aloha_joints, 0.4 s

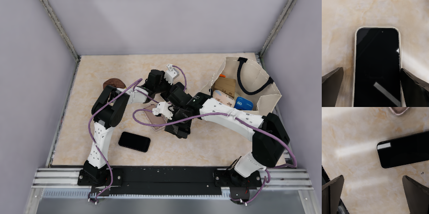R joints 49 89 68 -49 -9 -26, 202 -58 120, 8 36 -93, 97 -24 -1, 86. L joints -31 129 80 18 17 11, 472 -26 31, 54 -68 -50, -78 -63 1, 86. Camera -163 -5 955, 49 4 -87, 1 -100 -4
[-0.533, 2.252, 1.398, 0.306, 0.304, 0.184, 0.99, 0.855, 1.552, 1.185, -0.852, -0.153, -0.455, 1.00]

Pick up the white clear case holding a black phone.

[-0.547, 2.254, 1.393, 0.348, 0.300, 0.166, 1.00, 0.843, 1.355, 0.985, -0.603, -0.247, -0.399, 1.00]
